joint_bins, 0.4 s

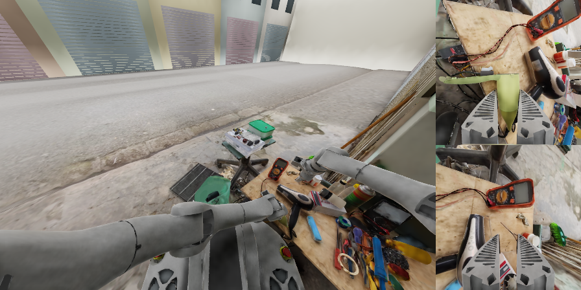R joints -25 -66 -42 -93 12 -56 30, 541 -521 136, 37 -21 -91, 62 -67 41, 47. L joints 18 -16 86 -49 -116 -4 40, 361 -344 38, 28 -46 -84, 19 -83 52, 60. Base. Camera 43 24 808, 78 -1 -62, 0 -100 1

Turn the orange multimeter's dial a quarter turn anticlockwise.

120 181 118 111 99 92 58 54 128 128 128 128 128 128 128 115 128 128 128
